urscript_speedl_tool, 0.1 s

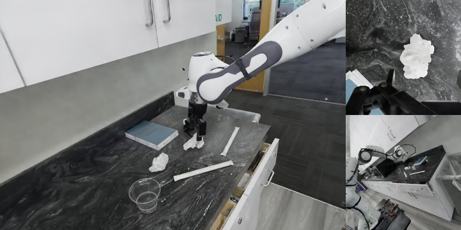R 46 486 756, -12 99 7, 23 10 -97, 87. Camera 562, -5 45 89, 99 11 0

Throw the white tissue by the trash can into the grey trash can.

speedl(in_tool([-0.002, -0.003, 0.050, 0.00, 0.00, 0.00]), a=5)
rq_move(0)
